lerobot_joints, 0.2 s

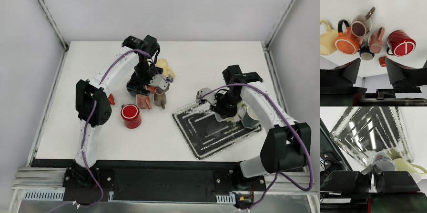R joints 11 83 66 -68 -15 -68, 243 -242 114, 4 28 -96, 98 -18 -1, 7. L joints -30 125 123 -84 7 83, 376 103 136, -3 -12 -99, -91 42 -2, 84. Camera -182 -6 940, 49 3 -87, 2 -100 -2
{"right_j1.pos": 11.4, "right_j2.pos": 82.7, "right_j3.pos": 65.7, "right_j4.pos": -67.6, "right_j5.pos": -15.3, "right_j6.pos": -67.5, "right_grip.pos": 7, "left_j1.pos": -30.5, "left_j2.pos": 124.6, "left_j3.pos": 123.3, "left_j4.pos": -84.5, "left_j5.pos": 7.4, "left_j6.pos": 83.1, "left_grip.pos": 93}

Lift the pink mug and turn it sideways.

{"right_j1.pos": 11.3, "right_j2.pos": 82.7, "right_j3.pos": 64.8, "right_j4.pos": -68.7, "right_j5.pos": -12.1, "right_j6.pos": -69.3, "right_grip.pos": 0, "left_j1.pos": -30.7, "left_j2.pos": 125.8, "left_j3.pos": 123.1, "left_j4.pos": -85.9, "left_j5.pos": 6.4, "left_j6.pos": 83.0, "left_grip.pos": 91}
